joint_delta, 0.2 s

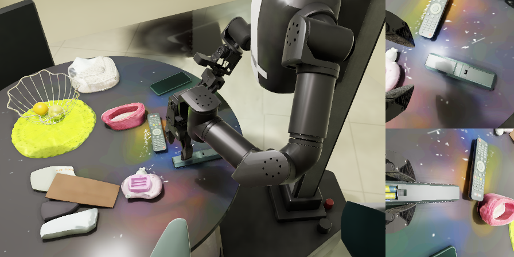R joints 40 -18 8 -135 -5 51 4, 259 -181 22, 55 20 -81, 34 -94 0, 43. L joints -23 45 -48 -118 -50 -7 -85, 341 121 99, 10 -11 -99, -47 87 -14, 70. Camera 355 940 1060, -6 -69 -72, -100 8 0

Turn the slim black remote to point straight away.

R498491503501482497486457 L479479455496460458473499
